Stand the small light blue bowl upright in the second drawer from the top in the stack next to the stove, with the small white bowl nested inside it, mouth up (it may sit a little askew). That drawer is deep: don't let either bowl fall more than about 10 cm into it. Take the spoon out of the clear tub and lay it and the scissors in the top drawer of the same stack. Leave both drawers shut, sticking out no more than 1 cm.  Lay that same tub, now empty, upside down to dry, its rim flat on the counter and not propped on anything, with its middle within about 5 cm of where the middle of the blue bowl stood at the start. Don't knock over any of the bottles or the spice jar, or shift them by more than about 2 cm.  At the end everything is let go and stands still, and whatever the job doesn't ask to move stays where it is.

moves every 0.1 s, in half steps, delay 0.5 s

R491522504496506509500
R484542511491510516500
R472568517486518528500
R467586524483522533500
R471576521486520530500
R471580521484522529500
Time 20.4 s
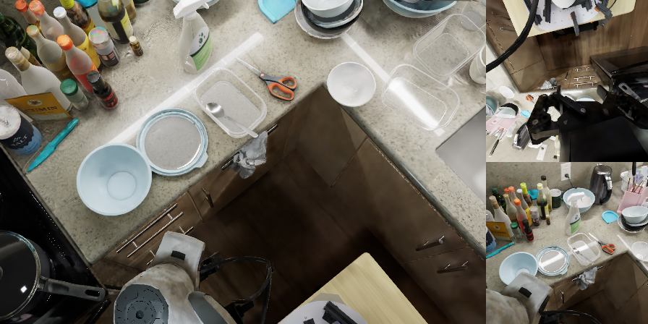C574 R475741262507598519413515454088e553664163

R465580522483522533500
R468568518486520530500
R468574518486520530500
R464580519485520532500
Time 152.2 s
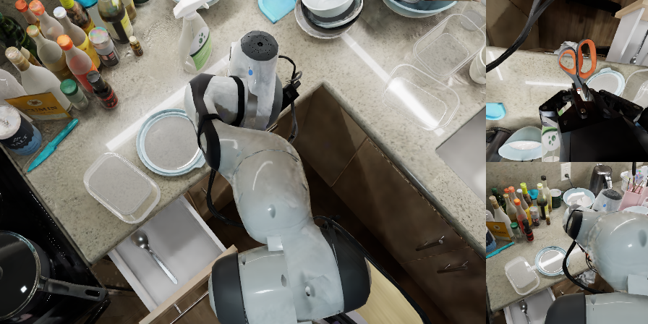C574 R493788362485599502432491427023e515672255

R461488460503504495490
R460490453501504494490
R458490445501504494490
R466490458503502495490
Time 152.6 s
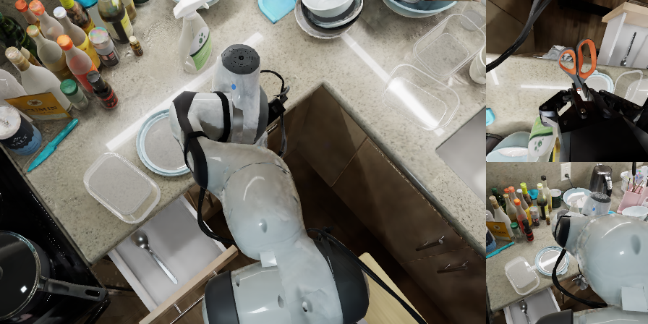C574 R486788352487599499430490429023e514668249

R466490454501502494490
R467492449499504494490
R466494438497504493490
R471494453499504494490
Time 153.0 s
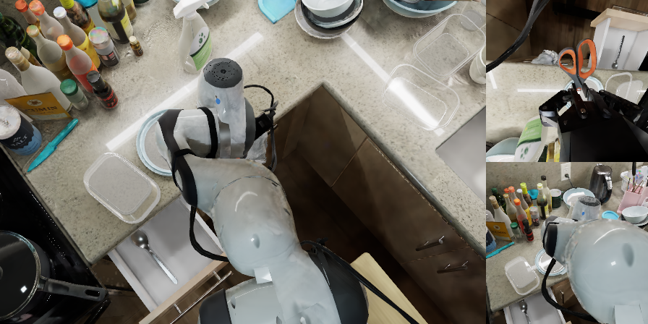C574 R480788342489599495429489430023e513665244

R476494448497504493490
R479494443497504493490
R479494431493504493490
R482492447497502495490
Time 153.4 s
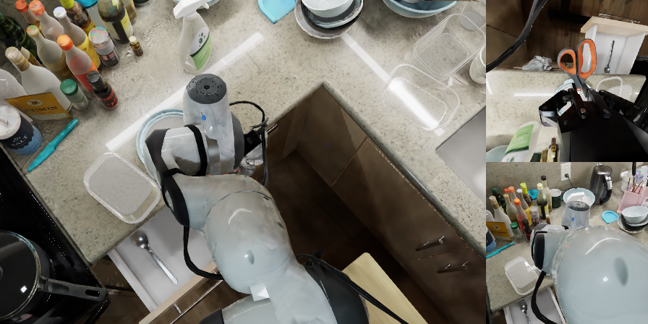C574 R475788332491599492428488432023e512662240

R482492445495502495490
R485494442495504495490
R485496432493504493490
R486494448497504495490
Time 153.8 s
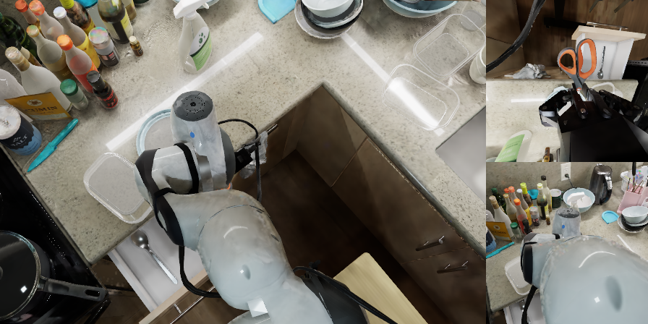C574 R471789320494599488426487434023e512660235

R482494445495504495490
R481494441495504495490
R479496433493504495490
R479494451497504495490
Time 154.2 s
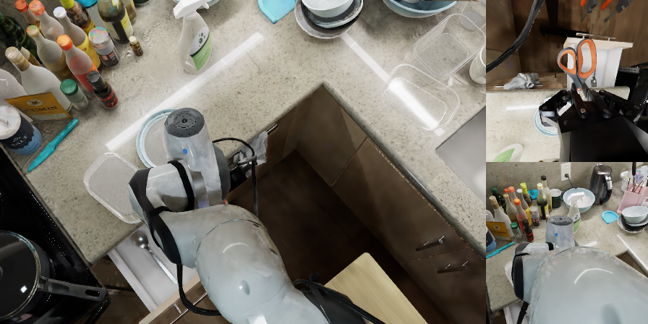C574 R470791308496598482425485435023e513658231

R477504451495504495490
R475516450493504495490
R471526443491504494490
R471520464495504497490
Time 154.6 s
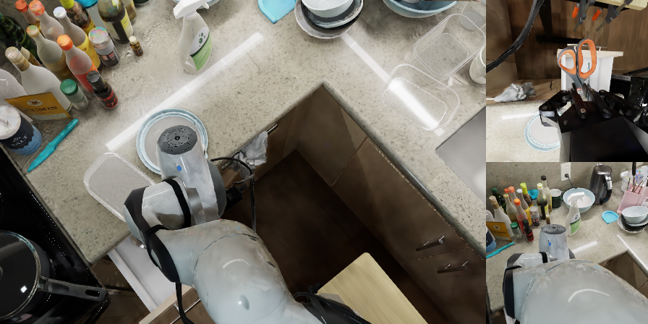C574 R469792296498597477424484437023e514656227

R466540485495504497490
R464560505496504497490
R460584516495504497490
R460576525
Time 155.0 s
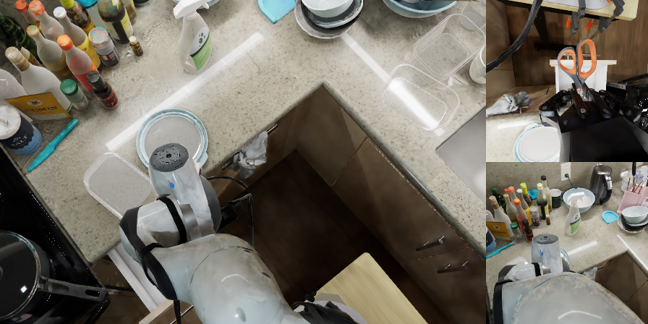C574 R468795285502596472423484439023e514655225

R449584543
R439586559504504503490
R433588568505504505490
R427588579509504506490
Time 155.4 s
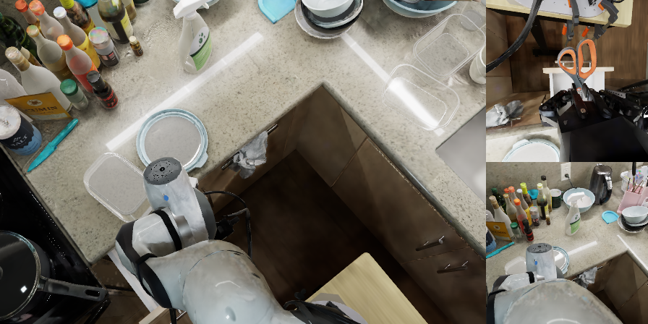C574 R467800277505594467422483440023e512656226

R421590586511502508490
R424580585510502510490
R427584579522500515490
R434588573533500521490
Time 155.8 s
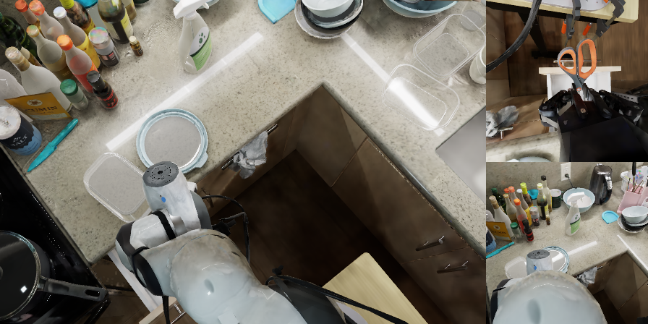C574 R466810277507593465421483441023e506661233

R445588560544498525490
R456584546548496526490
R469560533537496520490
R476552528533498517490
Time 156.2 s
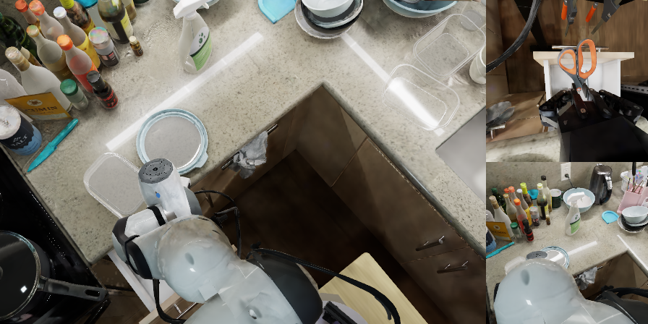C574 R460821284505595468421484441023e500668241

R479542533531498516490
R479540535529498518490
R481538533525500515490
R484536531522500515490
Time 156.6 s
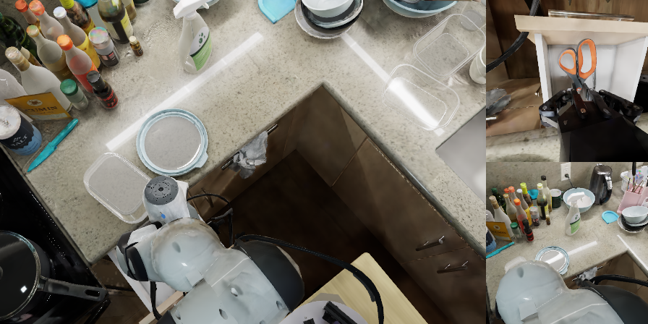C574 R454832290495599486422488439023e495673246

R484532531520500514490
R482530529518500512490
R482528529518500512490
R480528529518500512490
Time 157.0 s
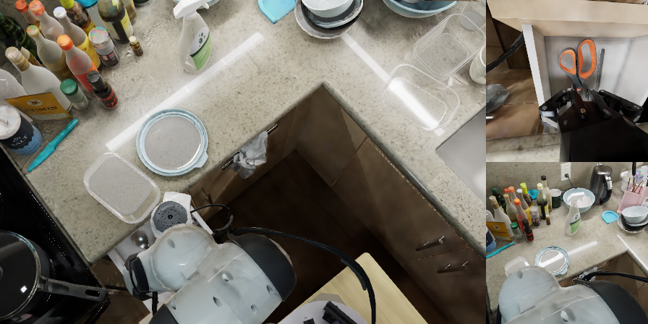C574 R453838290489599500423492436023e494676249

R480524527514500511490
R481520525511500508490
R482514527507498507490
R480508527505498505514
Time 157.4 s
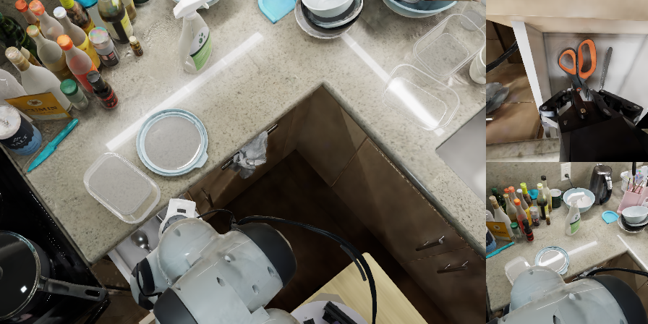C574 R454841290485599508423494436023e494680254

R480506529505498505513
R478504528505498505513
R481506525505500505506
R486510518
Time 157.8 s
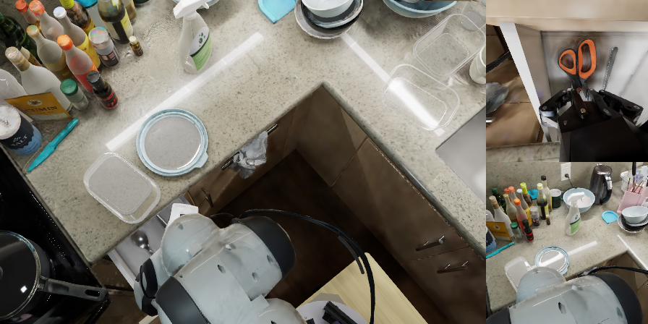C574 R454844290483598513423495436023e494684257

R494510511
R497510504
R498504500
hold
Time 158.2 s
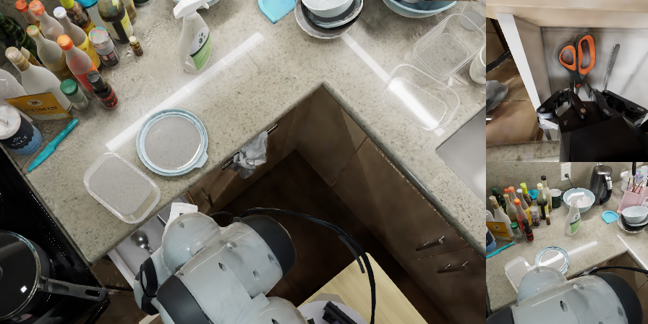C574 R453844292482597514424495436036e495684258

R498496498
R500494498
R502496498
R502496498
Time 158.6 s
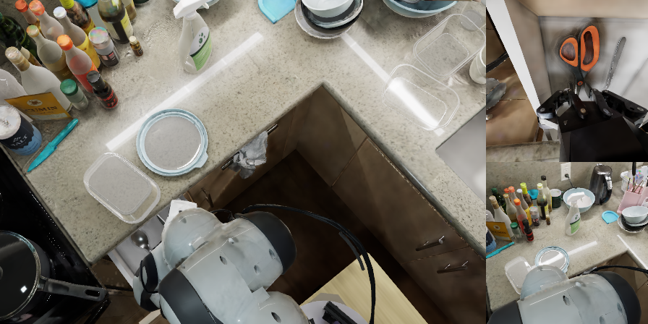C574 R451845294480597515423494436036e495686260

R502496498
R502496498
R502496498
R502496498
R502496498
R502496498
R502496498
R502496498
R502496498
R502498498
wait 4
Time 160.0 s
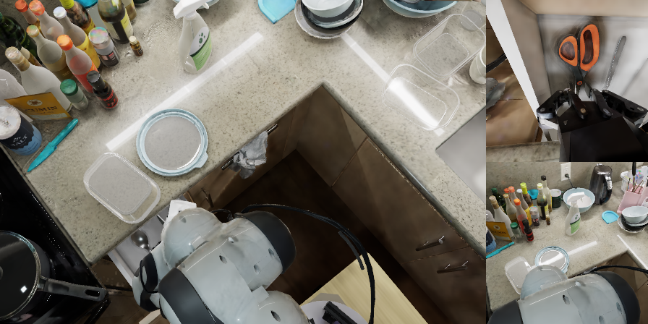C574 R451845294480597515424494436036e495687260

hold
R503470495
R508438491
R518400469495500497491
R527372444487500493491
R538362412478500489478
R545360389472502486484
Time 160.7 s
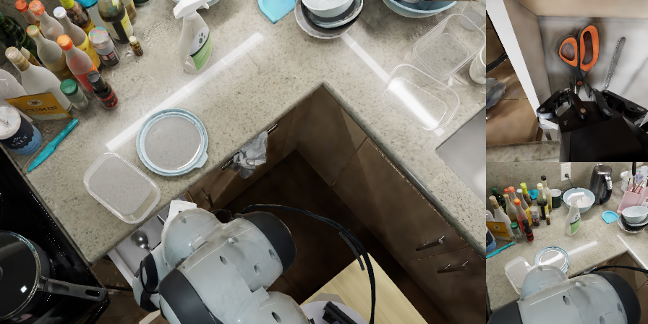C574 R451845294480597515424494436036e495685259

R537396409478502489477
R537420416482504490487
R538444420485504491490
R543456417484504489500
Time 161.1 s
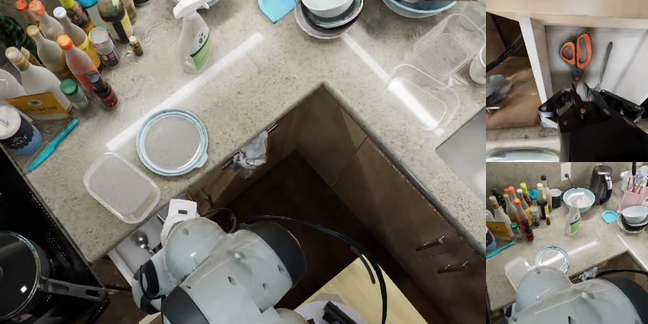C574 R453834291481597512425494435025e498676251

R532468433487502491500
R532474433489502492500
R537482430491502492500
R542488421492502490500
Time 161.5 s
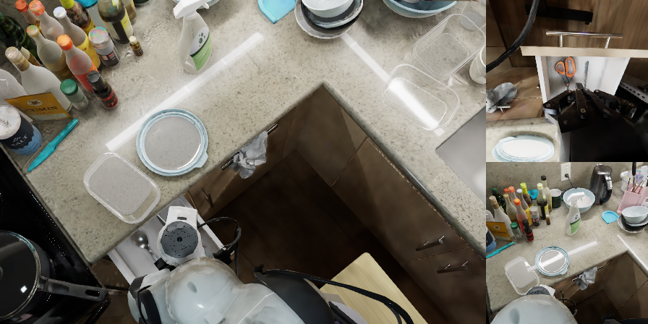C574 R459819278487599501425491435002e505661233

R535490436496500491500
R534492433496500491500
R535492429496500491500
R538494422496500491500
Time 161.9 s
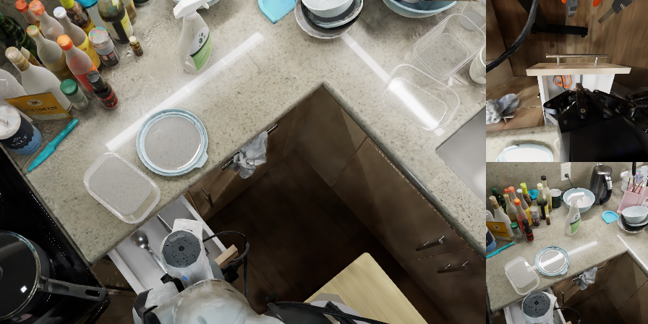C574 R465816267492600495423491436000e509656223

R529494436497500493500
R520518449499500494500
R512544462499500494500
R506558471
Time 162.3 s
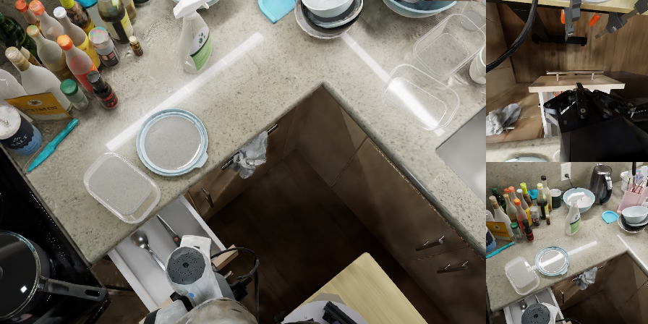C574 R472816257498600492423493437000e512654218

R497582483503500495500
R489600492503500495500
R484600499
R481598504503502496500
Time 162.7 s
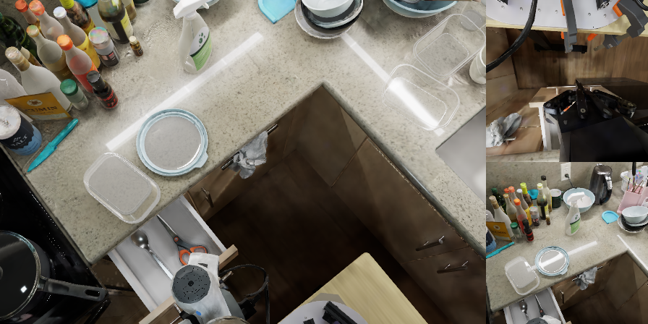C574 R478817247502599489423495437000e513653214

R480594510
R468574526
R458556538504502503500
R449538551505502503500
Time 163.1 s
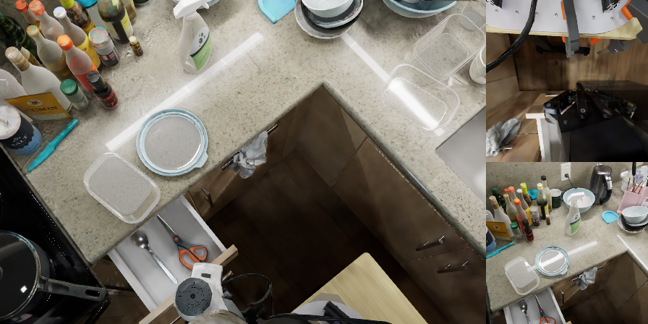C574 R481825243505599491423498436000e506657221

R444526556507500505500
R443520560509500506500
R443520558509498508500
R435520569514498511500
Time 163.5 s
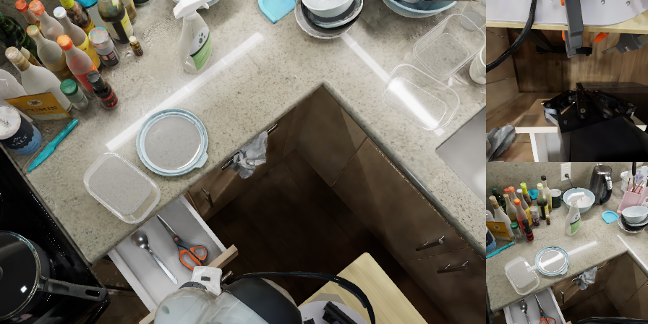C574 R480835243507599491423500436000e495664232

R421522586519498516500
R419520590523498519500
R413522597525498519500
R411522600524498521500
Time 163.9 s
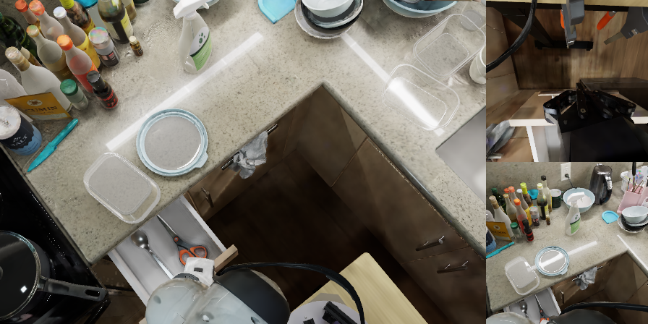C574 R475837249505600494422500437000e492668234

R410522602524496521500
R409522606526496522500
R409522608526498522500
R411522609526498522500
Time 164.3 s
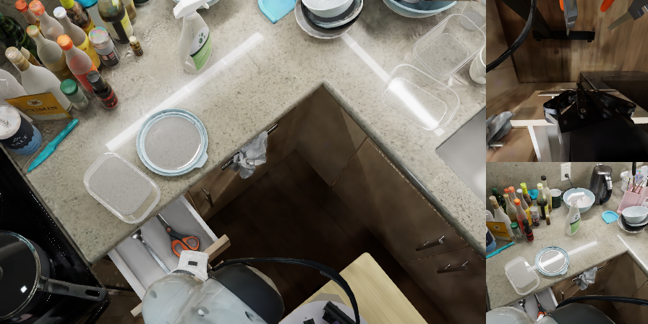C574 R469837257500600501422500437000e490670236

R411522609524498521500
R411522609524496521500
R418522604524496521500
R423522597521498518500e470566539
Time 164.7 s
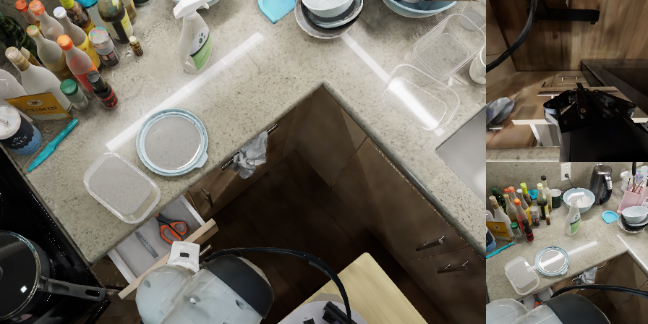C574 R459838267491599512422500437000e487674240

R431522588519498516500e471560533
R440520578516500513500
R446516565514500511500
R452514556511502508500
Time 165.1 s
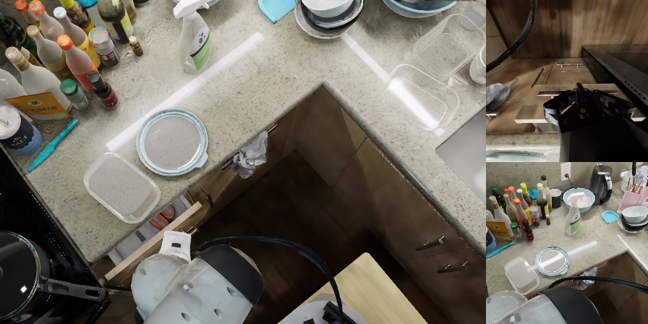C574 R449838279483596522422500437000e484680244

R456514548509502508500
R460512545509502508500
R463512542507500507500
R463512540507500505500
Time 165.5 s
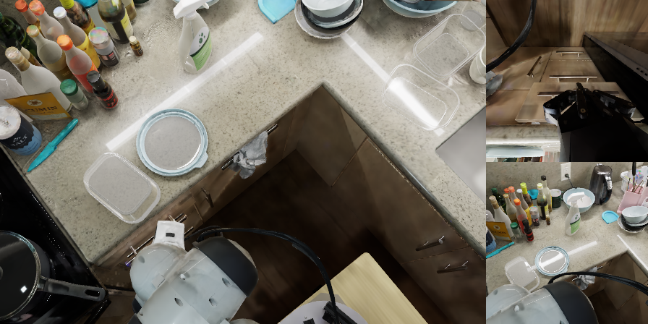C574 R442840288476593528423500436000e482685248

R466512538507500505500e482530509
R466512538507502505500
R469512533507502505500
R472512529505502505500
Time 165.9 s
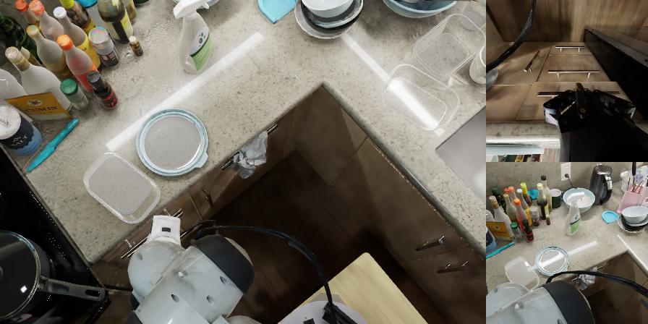C574 R439840292475592530423500436000e481687249

R477512524505500505500
R479512522
R480512520
R480512520
